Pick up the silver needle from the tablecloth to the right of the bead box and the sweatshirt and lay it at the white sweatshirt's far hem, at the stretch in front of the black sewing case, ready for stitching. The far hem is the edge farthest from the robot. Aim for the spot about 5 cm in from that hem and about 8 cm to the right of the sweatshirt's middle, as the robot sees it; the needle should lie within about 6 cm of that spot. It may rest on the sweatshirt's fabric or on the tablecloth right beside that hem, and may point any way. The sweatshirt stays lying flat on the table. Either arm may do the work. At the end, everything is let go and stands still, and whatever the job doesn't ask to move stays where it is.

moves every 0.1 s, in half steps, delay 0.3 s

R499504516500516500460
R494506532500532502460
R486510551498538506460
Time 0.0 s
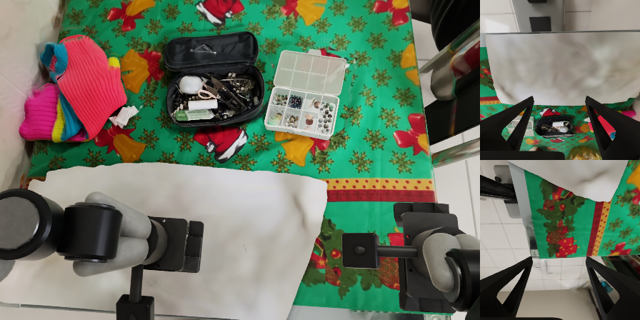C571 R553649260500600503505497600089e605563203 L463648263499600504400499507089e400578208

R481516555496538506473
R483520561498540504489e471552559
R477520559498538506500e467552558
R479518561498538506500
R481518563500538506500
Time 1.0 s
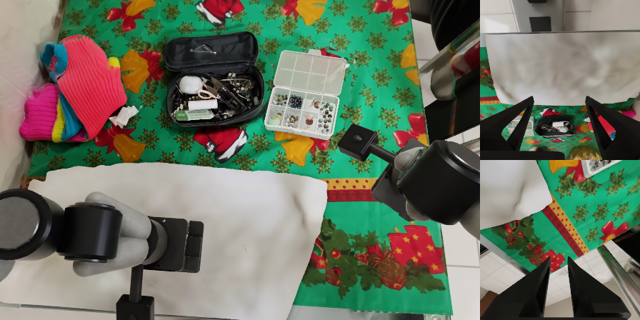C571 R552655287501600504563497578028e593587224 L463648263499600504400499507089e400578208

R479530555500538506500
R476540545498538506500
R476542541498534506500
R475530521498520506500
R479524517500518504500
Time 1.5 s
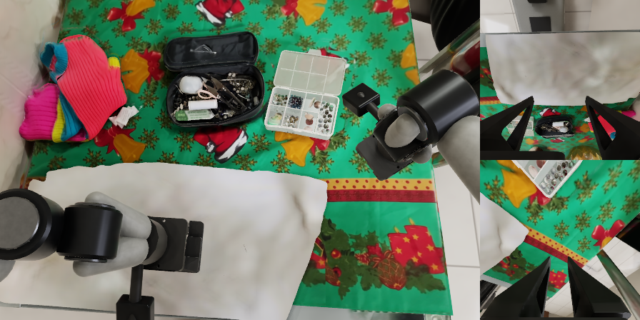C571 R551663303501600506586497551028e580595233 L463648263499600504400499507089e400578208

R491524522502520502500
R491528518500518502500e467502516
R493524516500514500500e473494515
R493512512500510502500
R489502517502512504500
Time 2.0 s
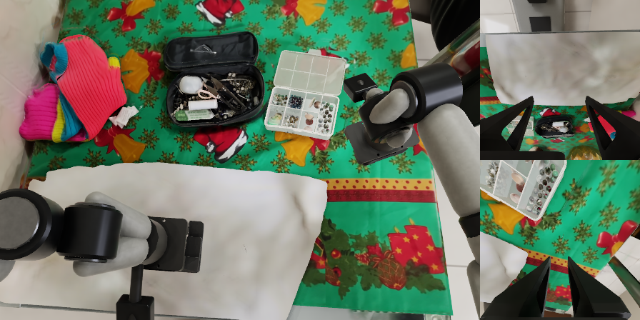C571 R548671309499600505595500532028e569603237 L463648263499600504400499507089e400578208

R491502514504514502500
R494508508502514502500
R488514501500510504500
R486512503500510506500
R496510506500510500500
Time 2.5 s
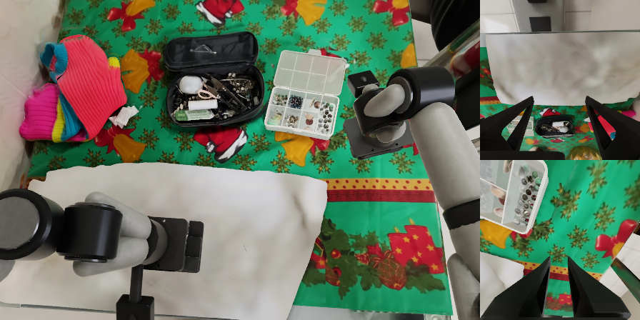C571 R549674312501600506598497522028e564604239 L463648263499600504400499507089e400578208

R500510504500510498500
R502504502500506496500e482514499
R500504498
hold
R506496504
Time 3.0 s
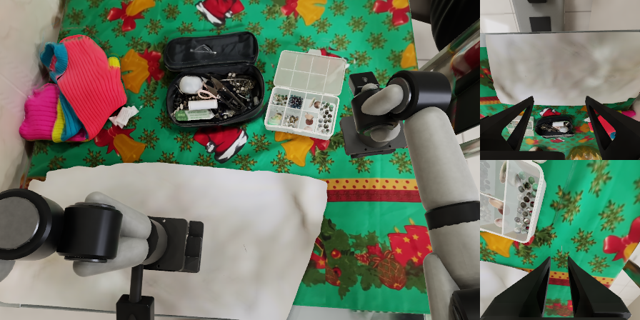C571 R547677313498600506599502513028e559608239 L463648263499600504400499507089e400578208

R506496504
R504498502
hold
hold
hold
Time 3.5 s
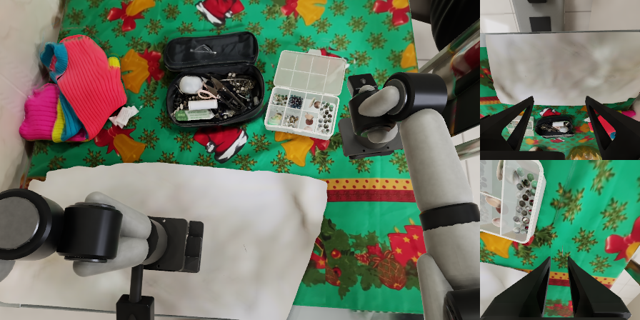C571 R547677312499600506599501512028e558609239 L463648263499600504400499507089e400578208

R502502502500500500490
R506506504500500500490
R506510504500500502494
R504508506
R508508506
R508510504
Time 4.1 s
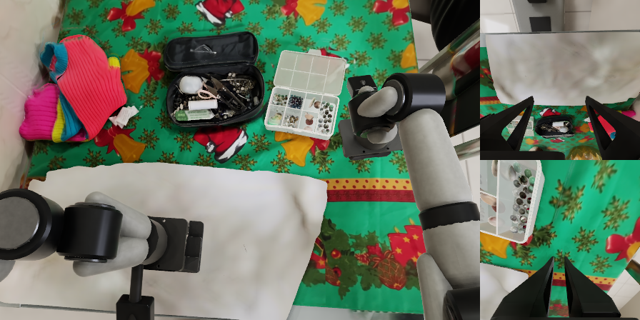C571 R547678312499600505599501513018e558608239 L463648263499600504400499507089e400578208

R504508502e494504500
R502506502e492508498
R498506500
R490512496
R496510498
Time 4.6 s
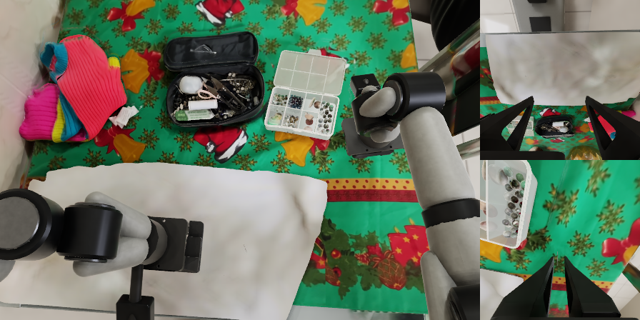C571 R549679314500600507599499512018e558607240 L463648263499600504400499507089e400578208

R498510498
R496508500
R496510498
R496510500
R496510500
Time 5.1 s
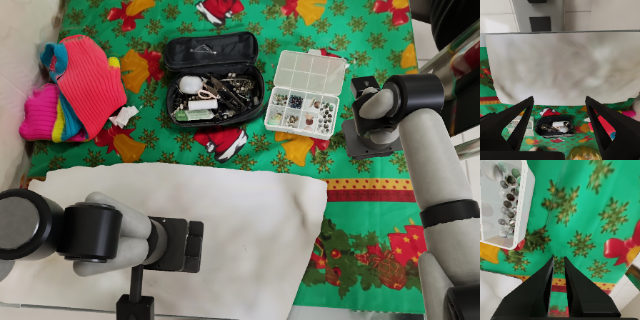C571 R549680313499600506599500512018e558607240 L463648263499600504400499507089e400578208

R496510500
R496510502
R498510500
R500500500
R500500500
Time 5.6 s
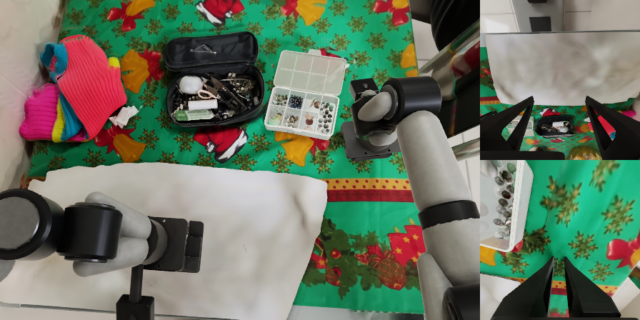C571 R549682313499600506599500512018e558607240 L463648263499600504400499507089e400578208

hold
R498504498
R498504498
R498504498
R498504498
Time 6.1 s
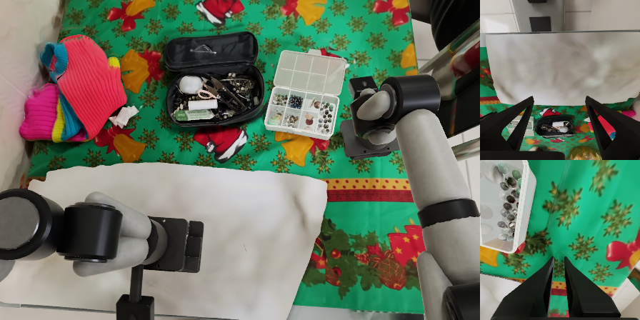C571 R548682314499600507599500513018e557607240 L463648263499600504400499507089e400578208

hold
hold
hold
hold
R498500500500500500482
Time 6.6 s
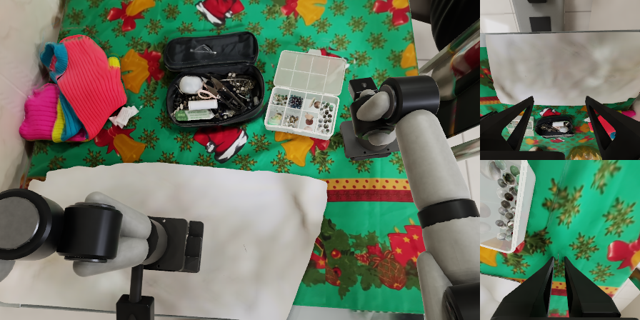C571 R548682313499600506599500513018e557606240 L463648263499600504400499507089e400578208

R498500500500500500482
R500500500500500500494
hold
hold
hold
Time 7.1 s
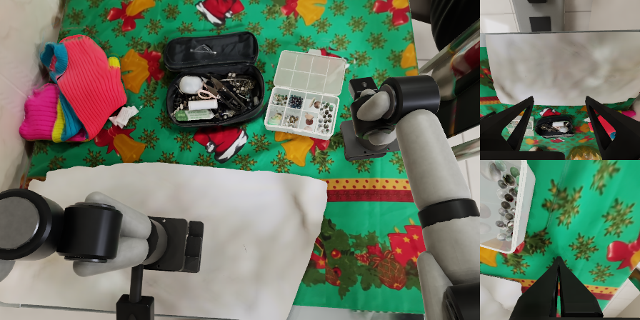C571 R549682314499600506599500513000e558607240 L463648263499600504400499507089e400578208

R500486500
R500472500
R499444488
R499434484492494506500
R501464486492494506500
R510484498
R502492500
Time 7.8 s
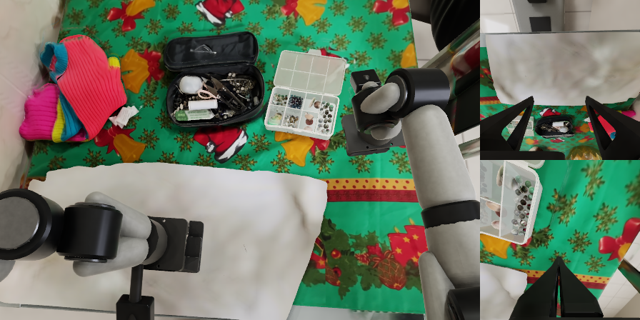C571 R548675313499600506599500514000e559608239 L463648263499600504400499507089e400578208

R494496498
R494496498
R494496498
R496496500
hold
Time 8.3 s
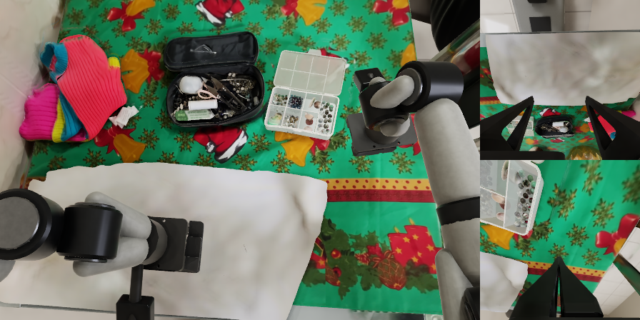C571 R549672312498600504599501515000e561605240 L463648263499600504400499507089e400578208

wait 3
R480490495502484500500
R457478490504468500500
R439476485504466502500
R439476487506472502500
R447486487504476500500
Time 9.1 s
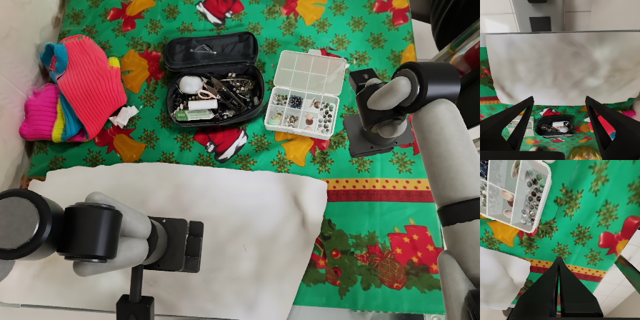C571 R546671311497600504597502523000e562605239 L463648263499600504400499507089e400578208

R443492485502476500500
R437492485504474500500
R439490489506476500500
R441492491506476500500
R435494491506474502500
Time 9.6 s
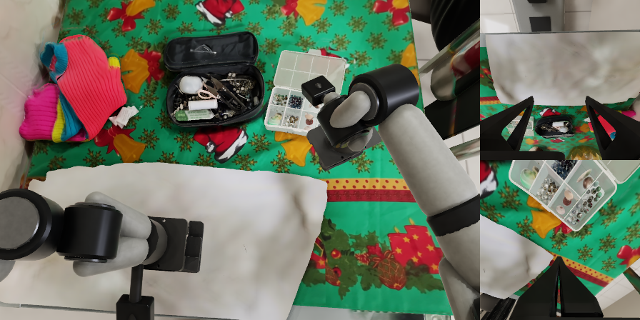C571 R530667306494600505589503546000e564603239 L463648263499600504400499507089e400578208

R442494497508476500500
R444496501510476498500
R438498499510474500500e481458517
R442498497508476500500e479456515
R442496497506476502500
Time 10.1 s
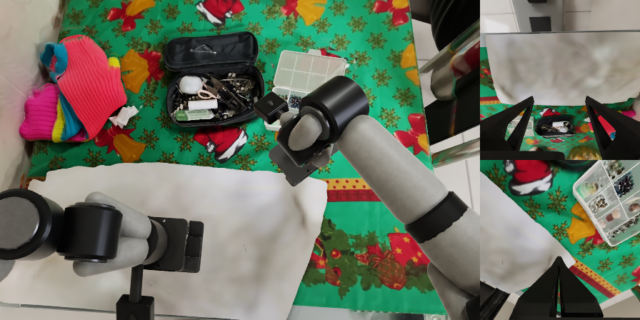C571 R514666301490599504577505564000e561600240 L463648263499600504400499507089e400578208

R432502491504474504500
R433506491506474502500
R442508499508476500500
R440510501510474500500e458474510
R442510499508474500500e460476508
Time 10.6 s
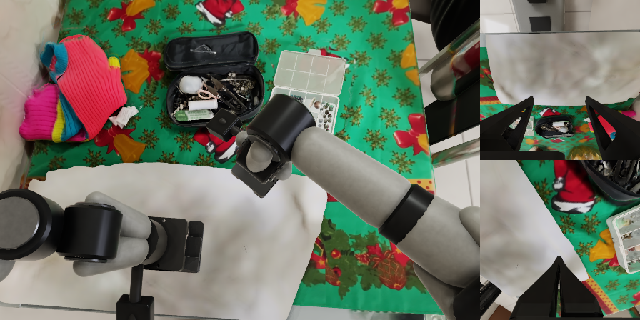C571 R497667297486599504561505579000e555592244 L463648263499600504400499507089e400578208

R446510499508476502500
R454514506508478502500
R464520502506480500500
R470516503506484500500
R476510507508486500500
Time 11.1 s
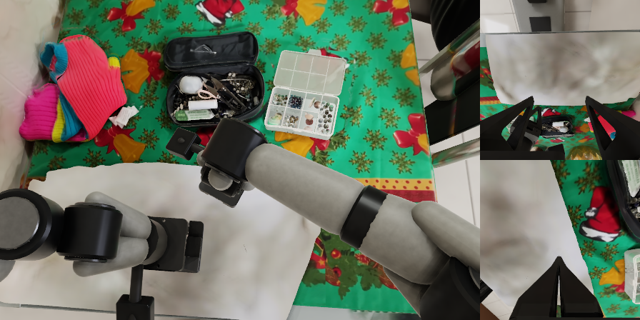C571 R483670294483598504544504590000e547589245 L463648263499600504400499507089e400578208

R484512507508486498500
R492514508506484498500
R494510510506486500500
R497508512508488500500
R496508510506488498500
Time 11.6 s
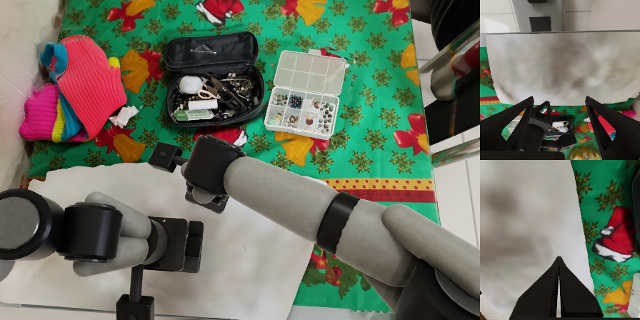C571 R476675292481598502534504594000e542588245 L463648263499600504400499507089e400578208

R498510510506488498500
R497506512506488500500
R498506510506490500500
R503504512506492498500
R503502512506494496500
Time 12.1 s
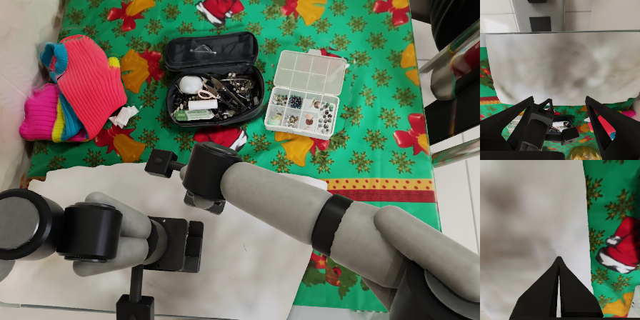C571 R474677291479598501526504597000e540588245 L463648263499600504400499507089e400578208

R505500512506496496500
R504498510506496498500
R504500510506496498500
R504500510506496498500
R504500508
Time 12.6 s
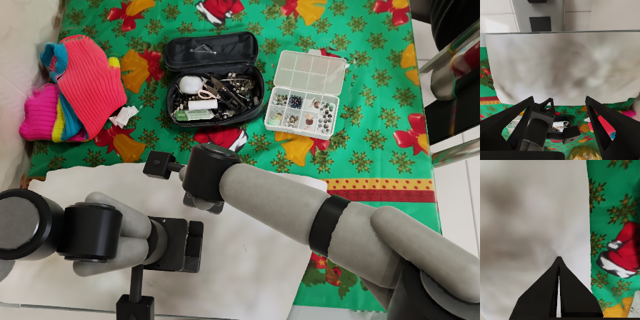C571 R473677291479598501523504597000e540588245 L463648263499600504400499507089e400578208

R502500504
hold
hold
hold
hold
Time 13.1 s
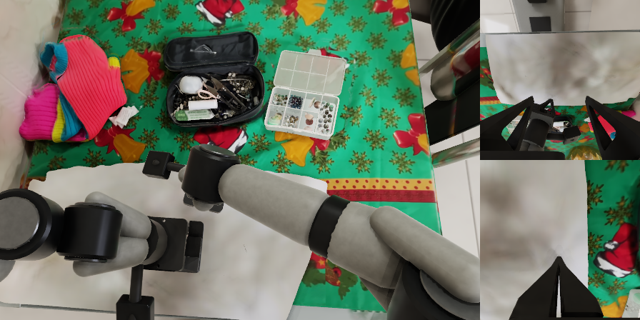C571 R474677292480598503522502598000e540588245 L463648263499600504400499507089e400578208

R500500500500500500516
R500500500500500500516
R500500500500500500513
hold
hold
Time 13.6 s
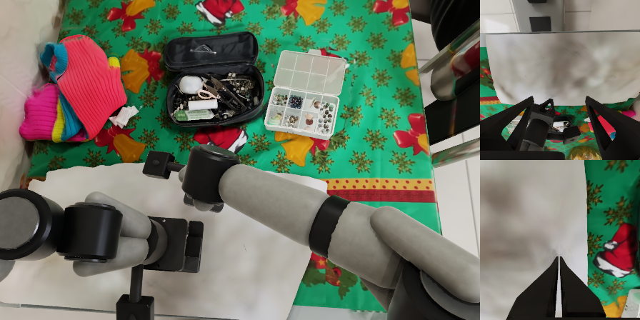C571 R474677293480598503522501598008e540588245 L463648263499600504400499507089e400578208

hold
hold
R500482500500500500525
R502464500500500500525
R514436497500502500515
R524420493
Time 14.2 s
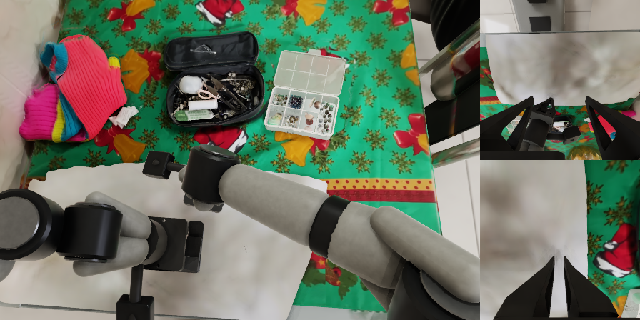C571 R473677293480598503521501598020e540587245 L463648263499600504400499507089e400578208

R538424490496504500500
R548438490496504500500
R534468490494506500500
R514490493494506500500
R500500490494504502500
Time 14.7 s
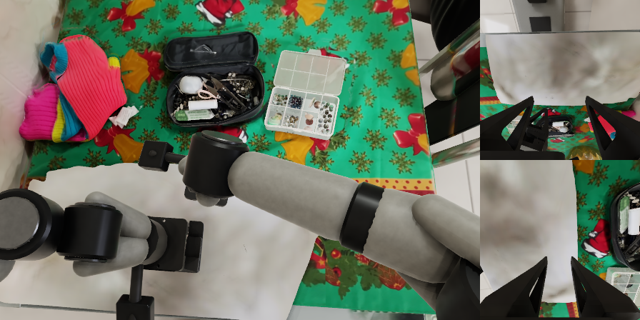C571 R478661292480598506519498598039e548580246 L463648263499600504400499507089e400578208

R495502488494502502500
R495502488494502502500
R493500488494502502500
R496500492
R498502496
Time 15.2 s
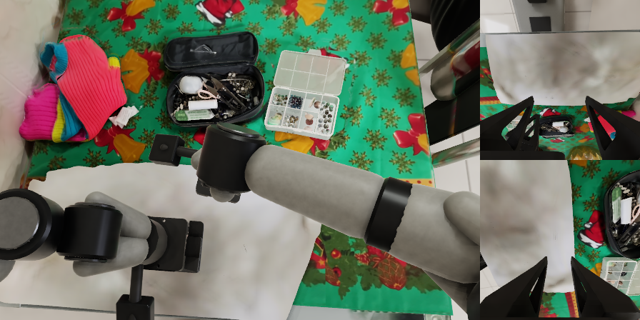C571 R482658293481598506521498598039e552577245 L463648263499600504400499507089e400578208

hold
hold
hold
hold
hold
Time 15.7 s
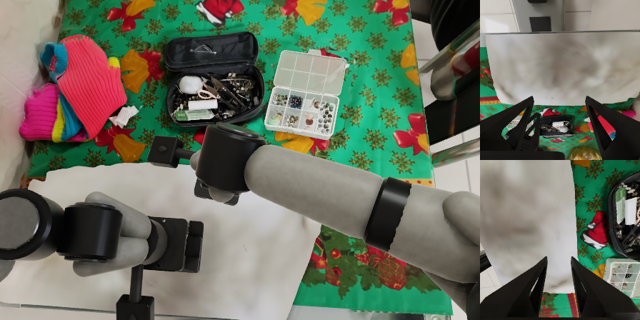C571 R482658292480598504521500598039e552577246 L463648263499600504400499507089e400578208

hold
hold
hold
hold
hold
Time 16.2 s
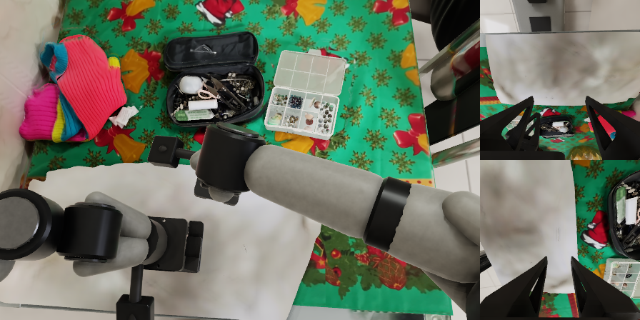C571 R482658292480598504521500598039e552577246 L463648263499600504400499507089e400578208

hold
hold
hold
hold
hold
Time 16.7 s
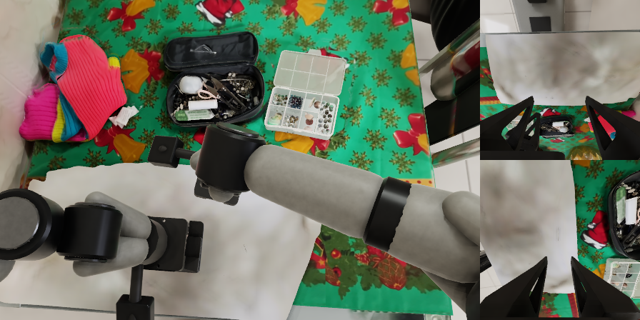C571 R482658292480598504521500598039e552577246 L463648263499600504400499507089e400578208

done
